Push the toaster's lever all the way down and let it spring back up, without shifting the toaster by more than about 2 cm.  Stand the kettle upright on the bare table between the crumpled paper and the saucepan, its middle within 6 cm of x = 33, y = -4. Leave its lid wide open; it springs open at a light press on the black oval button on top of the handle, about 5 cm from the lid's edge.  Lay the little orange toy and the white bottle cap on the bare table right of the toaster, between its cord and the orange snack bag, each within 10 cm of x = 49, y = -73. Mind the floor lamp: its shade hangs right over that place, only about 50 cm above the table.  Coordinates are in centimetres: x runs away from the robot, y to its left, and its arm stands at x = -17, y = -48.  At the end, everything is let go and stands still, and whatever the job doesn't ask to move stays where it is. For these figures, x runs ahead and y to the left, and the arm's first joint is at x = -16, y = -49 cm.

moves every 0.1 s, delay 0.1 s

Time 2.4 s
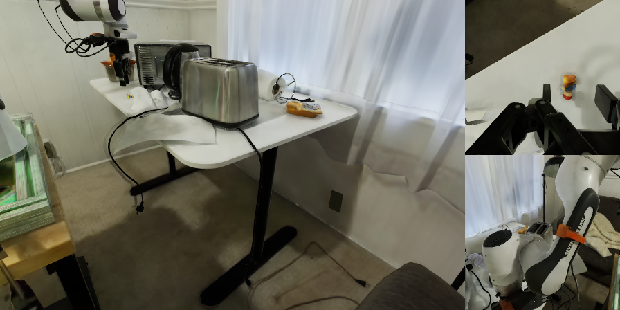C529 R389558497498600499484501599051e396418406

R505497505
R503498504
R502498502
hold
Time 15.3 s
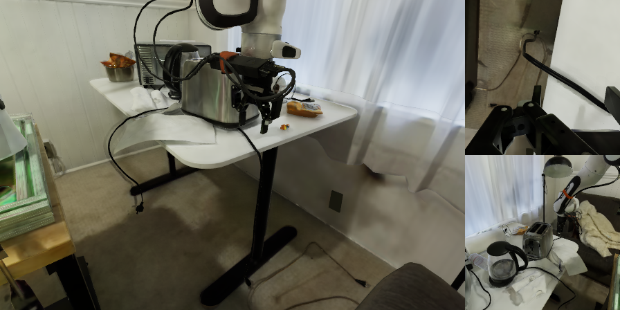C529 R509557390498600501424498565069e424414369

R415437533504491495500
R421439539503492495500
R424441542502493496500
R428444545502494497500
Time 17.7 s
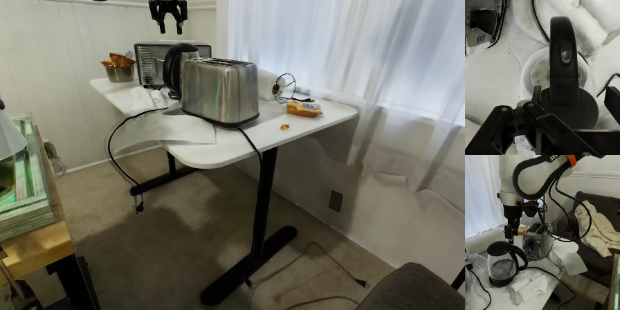C529 R444509488504599510407500537069e395402379

R500499504
R499500503
R499501503
R499501502
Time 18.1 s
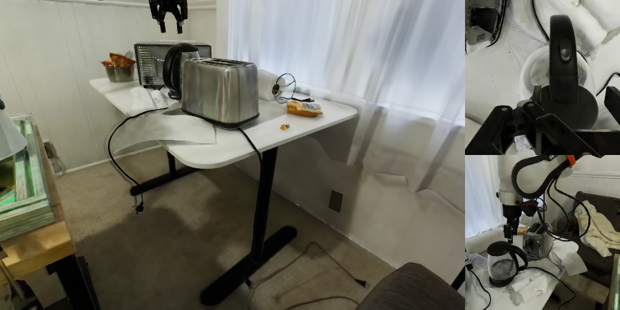C529 R444508489504599510407500537069e395402380

hold
hold
hold
hold
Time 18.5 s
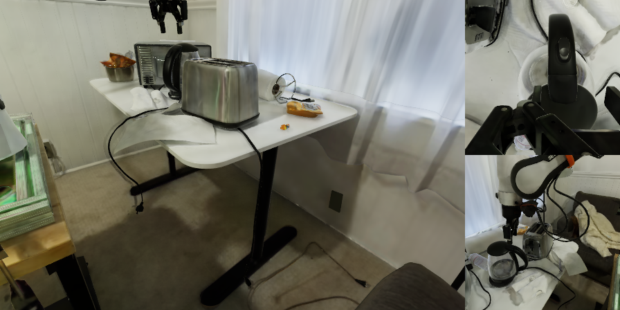C529 R444509489503599510407500537069e396403381

hold
R501514497500499500500
R501528496500497500500
R502537496500496499500
R503542498501496499500
R503540500502497499500
R504537502503498499500
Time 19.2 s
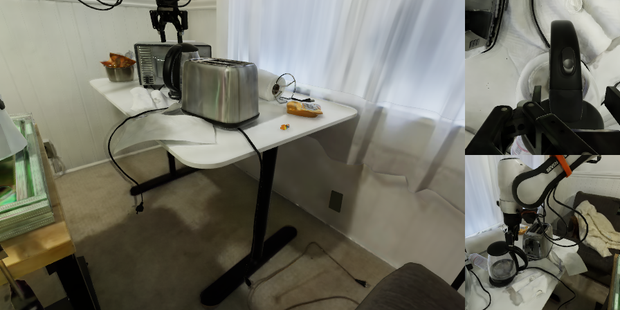C529 R444518488503600507406500535069e398404383

R504533502503498499500
R504531503503499499500
R504521502503499498500
R503513502503499498500
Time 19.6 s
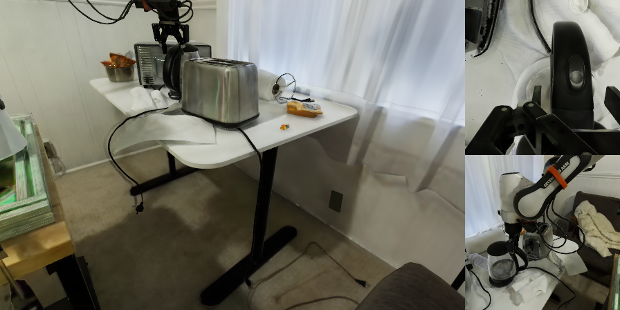C529 R444528489502600507406499534069e402407387

R503504501503500498500
R502499500503500498500
R502498500503500498460
R502498500503500498460
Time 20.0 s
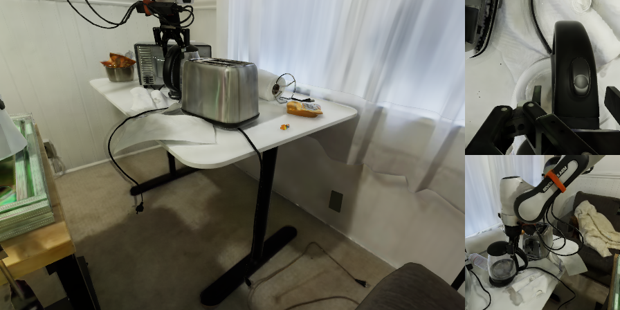C529 R444530489502600507406499534065e402408388

R502498500503500498460
R502498500503500498460
R501499498502500499460
R500499497502500499460
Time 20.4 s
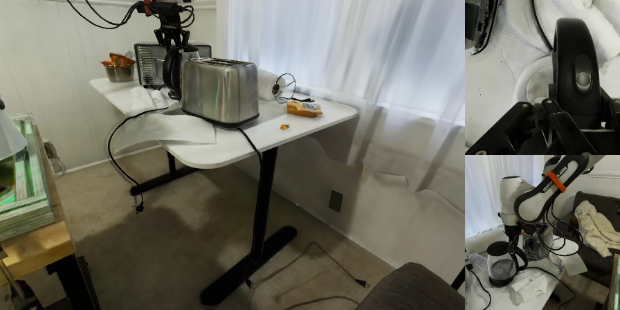C529 R445529489503600509406500534041e402408387

R500499497501500499460
R499499497501500499460
R500499497
R500499498
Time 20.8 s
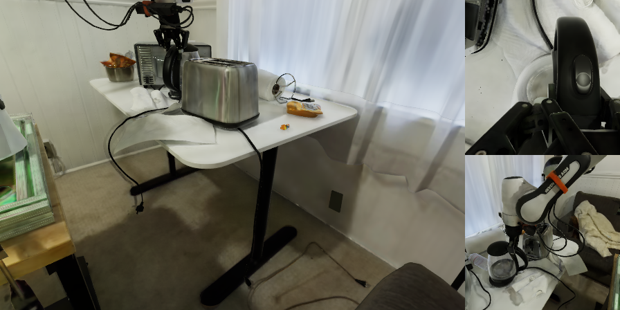C529 R445529489504599510406500534041e402407387

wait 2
R500494499
R500489499
R500483500
R499477500
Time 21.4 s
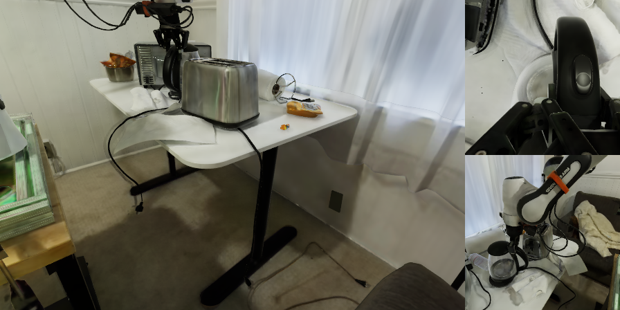C529 R445529489504599511406500534041e401407387

R499466501
R499456502
R499451504
R499449505
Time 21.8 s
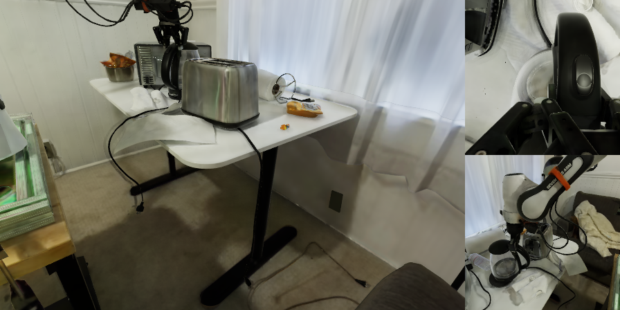C529 R445524487504599509406501535041e399405384

R499459507
R499469509
R499478509
R499483510
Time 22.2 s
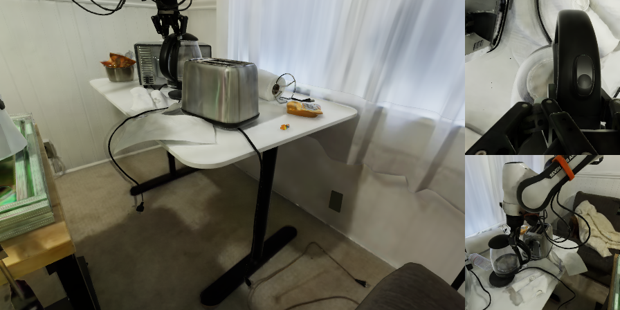C529 R445518486505599510406501535041e397403382

R499484510
R499484510
R499485510
R500489507
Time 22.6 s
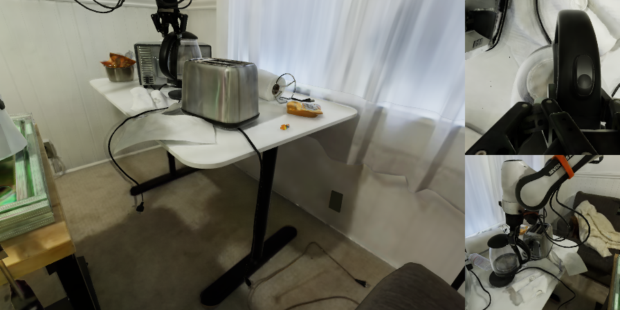C529 R445516488504599510406501534041e397403382

R501494504
hold
R501502498
R501503498
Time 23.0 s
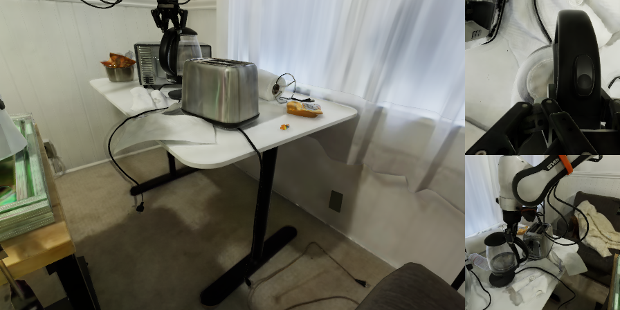C529 R445514489504599510406500533041e397403382

R501502498
R500502499
R499502499
R499502500
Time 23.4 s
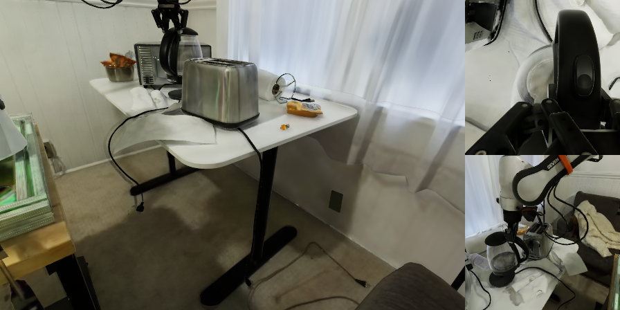C529 R445514489504599510406500534041e397403382

R499502500
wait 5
R493499501500504500490
R486497502500508500490
R473495503500515500490
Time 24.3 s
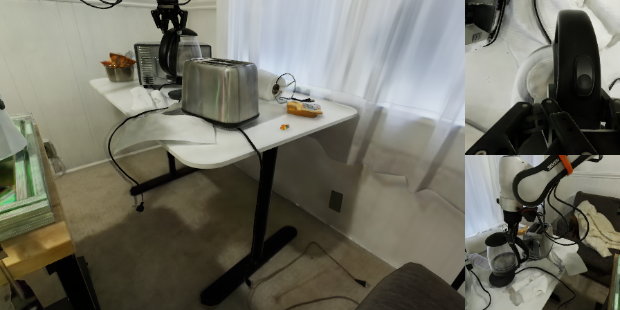C529 R444514489504599510406500535041e396403382

R463492503500520499490
R455490503499525498490
R451487501499529497490
R447487501498531496490
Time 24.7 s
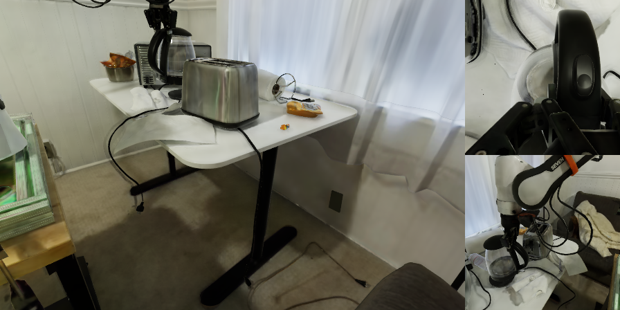C529 R432513492504599509416498555041e393403382

R445487501498531496490
R446489503497532496490
R448492505497533496490
R451494508497534496490
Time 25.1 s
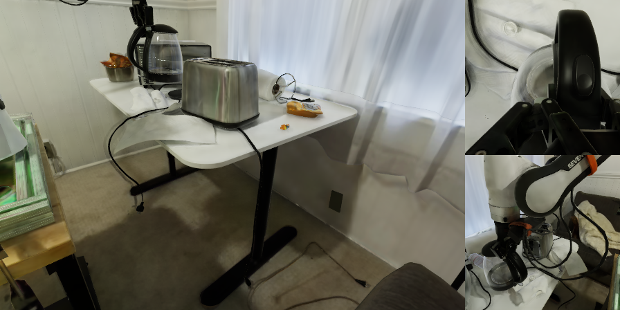C529 R416512494507600507434499575041e389402381

R455494513497534497490
R458494519498534497490
R460496525498535497490
R461502530497535497490
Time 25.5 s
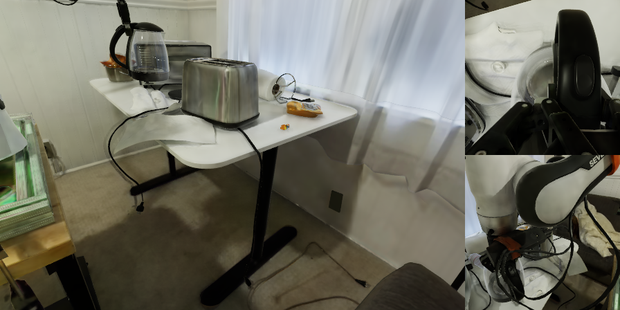C529 R400510497509600503463501593041e386402384

R462506533496535497490
R463512535496534498490
R465516536496534498490
R473519533496532498490
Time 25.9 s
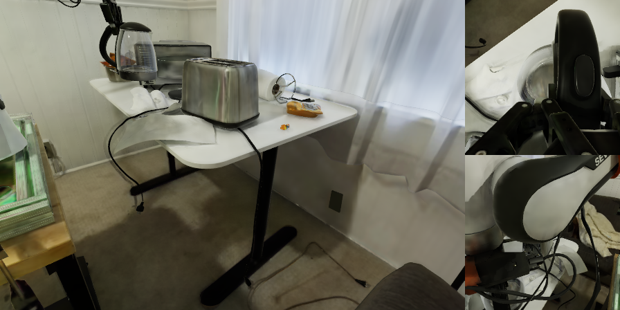C529 R384512506508600498500502600041e385407393

R480520528496529497490
R488525523496521496490
R492530518497514496490
R498535512497508496490
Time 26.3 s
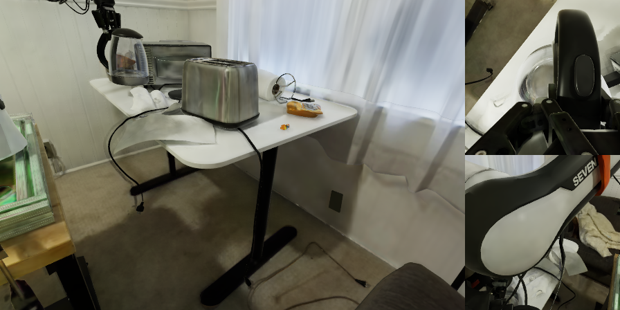C529 R377518513506600495523504597041e385413402

R501537507497505496490
R503533506498503496490
R504528506499502496490
R502522506500501496490
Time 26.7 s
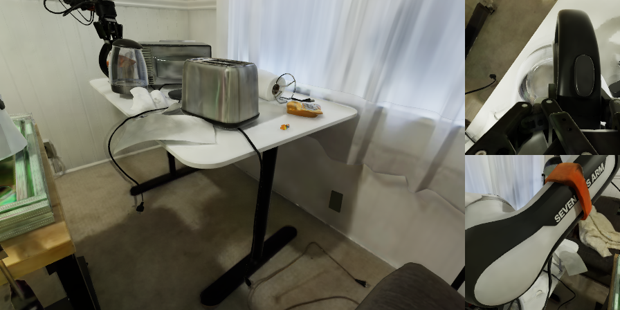C529 R376527513506600492526506596041e386416406

R500518506500501496490
R500513506500501496490
R500508505500501496490
R501507504500501496490
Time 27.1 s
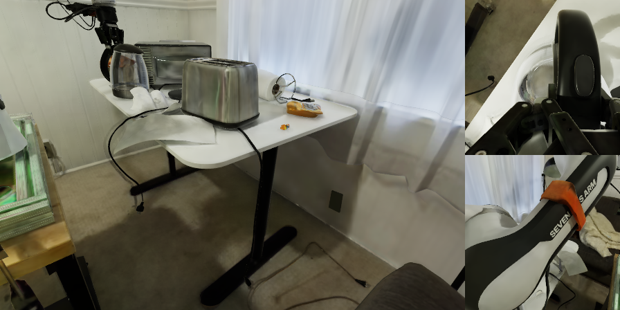C529 R376530514506599492526506596041e386418408

R501507503500501496490
R502507503500501496522
R502507503500501496522
R501506503500501497522
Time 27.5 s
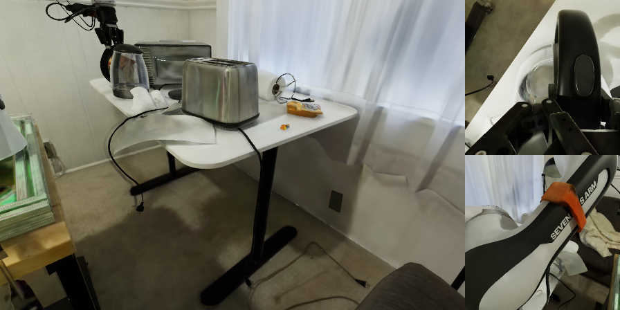C529 R376530514508599492526505596048e385418409

R501507501500501498515
R501510497499501499505
R501511496
R500509497
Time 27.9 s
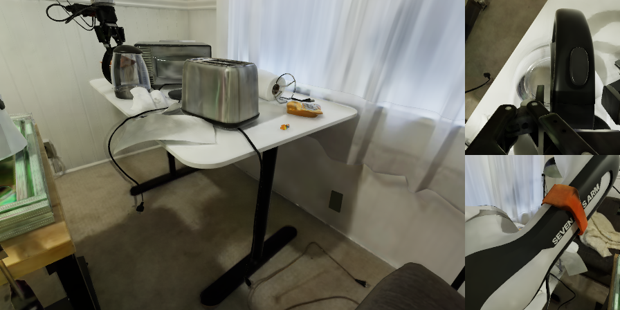C529 R377531515510599493527504596063e385419409

R499505498
R499501499
R499498500
R499498500
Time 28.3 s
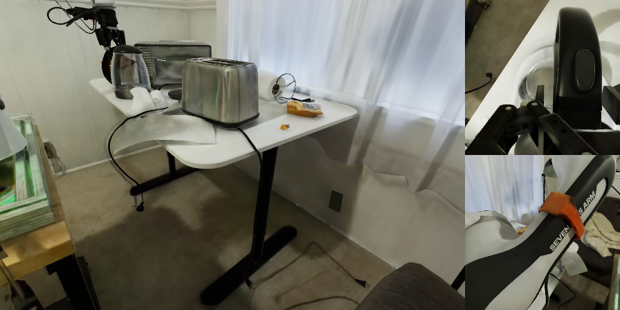C529 R377533515510599492527505596063e385419410

R499498500
R499498499
R499498499
R499498498
R499498498
R499498498
R500498498
R495487500
R491477502
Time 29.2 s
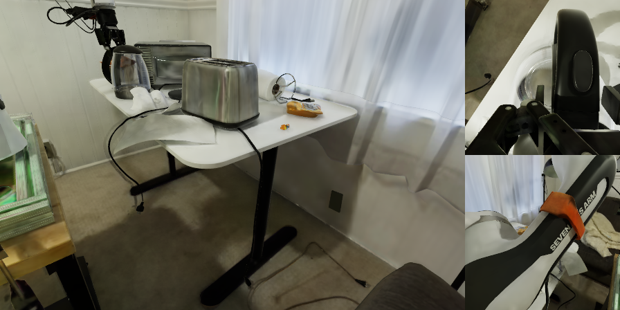C529 R376532515510599493527505596063e384419410

R486466504
R483459504
R479466504497503503500
R475476505496505506500
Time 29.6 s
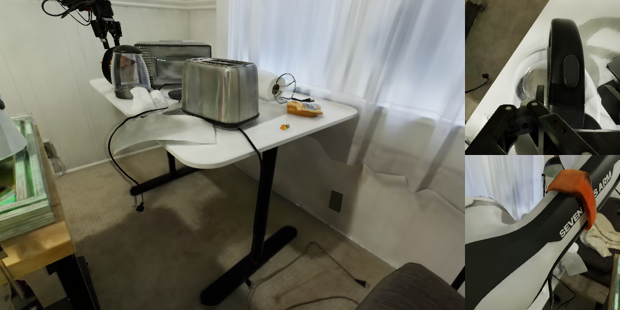C529 R372522518510599495527502596063e383417408

R475490505495507508460
R476500506495509509460
R484509505495507507460
R492514503496504505460
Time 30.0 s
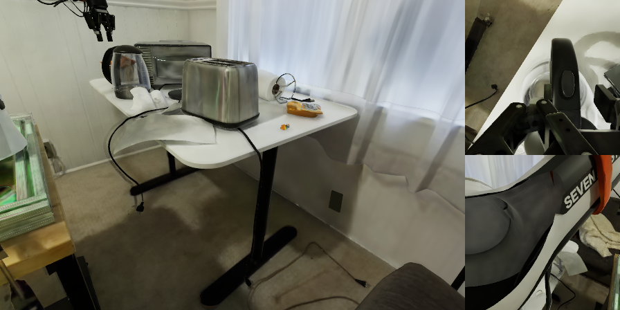C529 R365518519504600494533504594039e382417408

R498517501496502504461
R500517500496501503472
R502516501497501503482
R504516501498501503492
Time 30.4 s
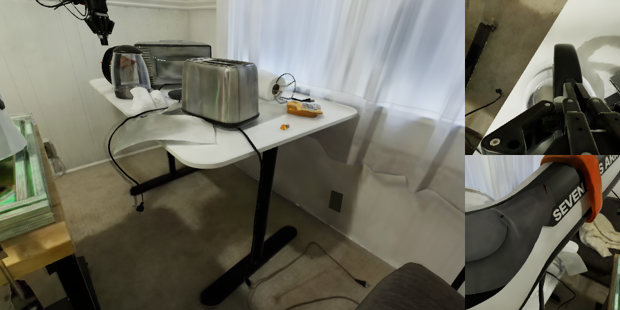C529 R365521518503600492534506594004e382419410

R505516501498501503500
R505516501499501503500
R503514501
R502511501
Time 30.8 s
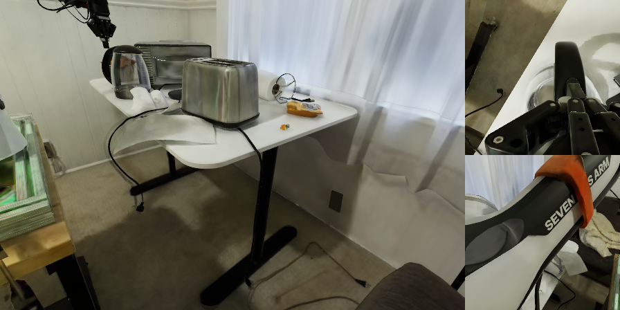C529 R366524518503600491535508594000e383420410

R500509501
R500508501
R500508501
R501508500
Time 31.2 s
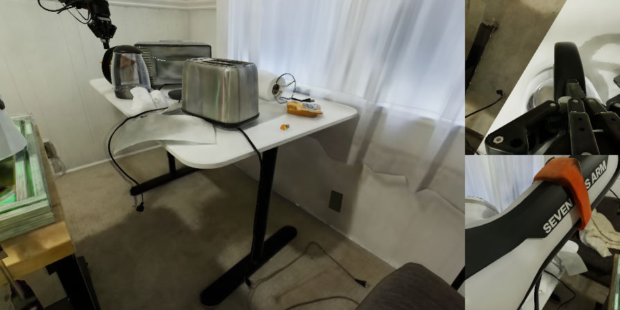C529 R366525518502600491535508593000e383420411

R501507500
R501505500
R502504500
R502503499
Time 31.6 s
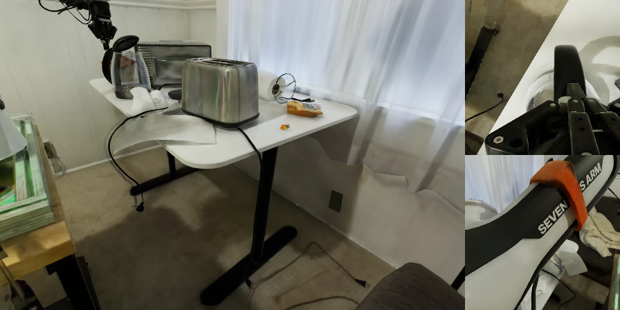C529 R366526518500600491535508593000e383420411

R502503499
R502502499
R502502500
hold
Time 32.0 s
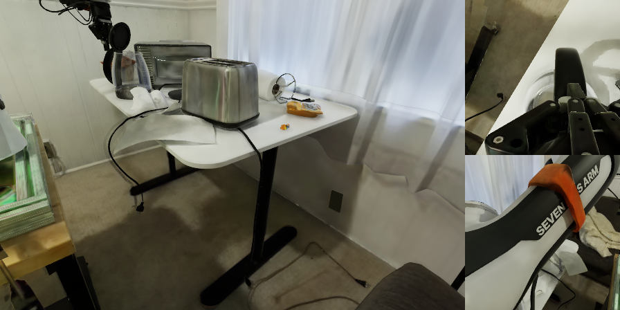C529 R366527518500600491534509593000e383421411

hold
R501498500
R500496501
R500496501
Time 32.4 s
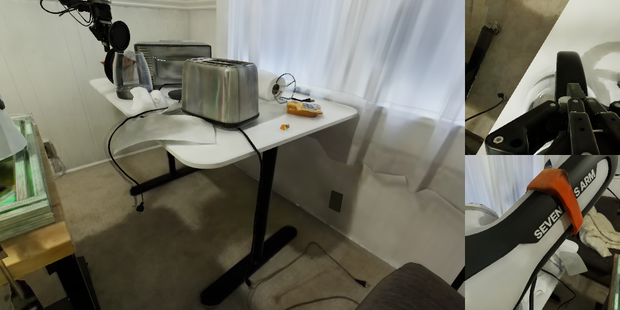C529 R366527518500600490535509593000e383421412

R500496501
R496483502
R492471504
R492453501499501498500
R491438497499502497500
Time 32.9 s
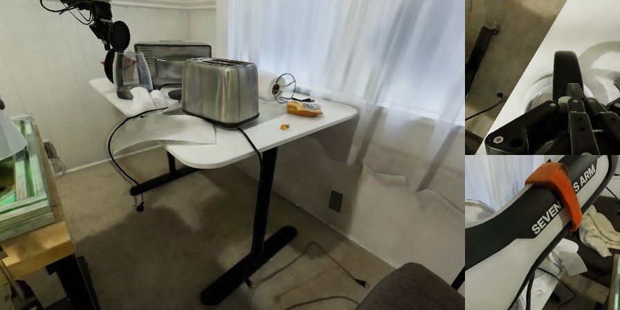C529 R367524520500600491535509593000e383420411

R494422491499503496500
R496412486499505495500
R511413477498507494500
R524419470498508494500
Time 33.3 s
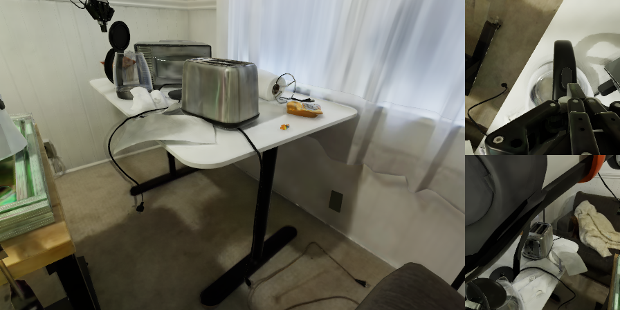C529 R368502518504599490537508593000e381416407

R544444463498508493500
R558467458498509493500
R568492454498508494500
R572509451498506494500
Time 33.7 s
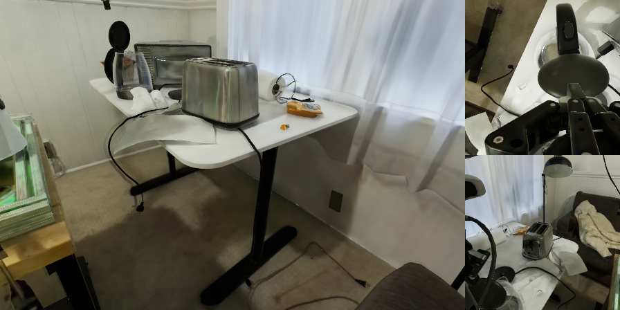C529 R381488511509599488544507590000e382410400

R571519450499504495500
R568524452500503495500
R564525453501502495500
R561525455501502495500
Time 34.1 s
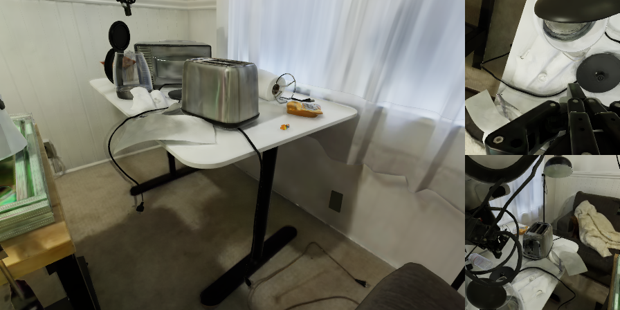C529 R408496498513598483550509586000e386406392

R557524457502503494500
R555523459502503493500
R553523461502503493500
R551524463501503493500
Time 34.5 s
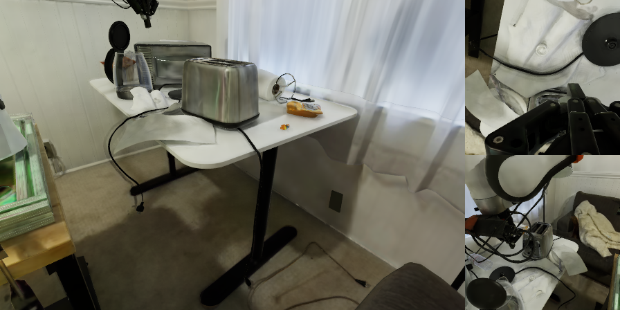C529 R427505487517597481554507584000e389404387

R551524464501503494500
R551525465501503494500
R552525466502503494500
R552526468502503494500
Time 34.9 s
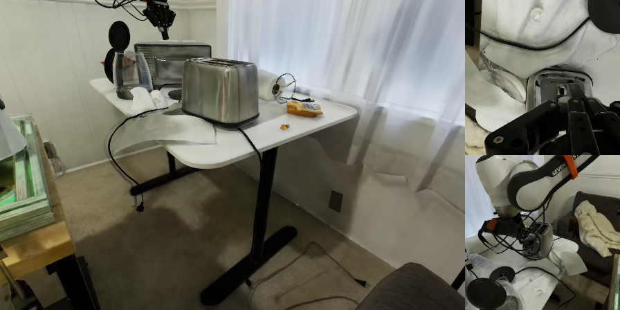C529 R445514476521595479559505581000e392404386

R549526470502502495500
R547527473501502495500
R538523480501501496500
R529519487501501496500
